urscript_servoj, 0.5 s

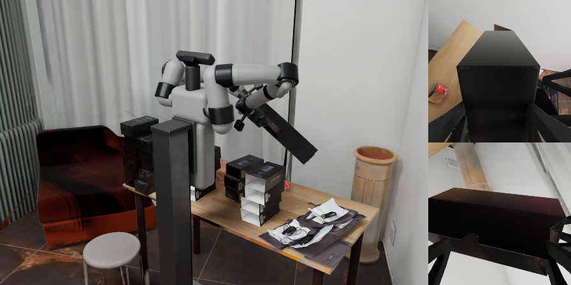R joints -92 53 -110 -138 -66 44 -57, 393 -56 425, 82 1 -57, 24 91 35, 90. L joints -64 45 -56 -94 73 39 -45, 477 3 439, 0 -86 -51, -84 -28 47, 52. Camera -1144 -1067 969, 72 61 -34, 65 -76 0
servoj([-1.6086, 0.9217, -1.9226, -2.4161, -1.1582, 0.7647, -0.9947]) # right
rq_move(0) # right
servoj([-1.1167, 0.7812, -0.9727, -1.6380, 1.2720, 0.6887, -0.7860]) # left
rq_move(107) # left

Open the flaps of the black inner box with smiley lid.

servoj([-1.6131, 0.8560, -1.9651, -2.4479, -1.1962, 0.8443, -1.0786]) # right
rq_move(1) # right
servoj([-1.1167, 0.7824, -0.9726, -1.6380, 1.2720, 0.6887, -0.7860]) # left
rq_move(127) # left
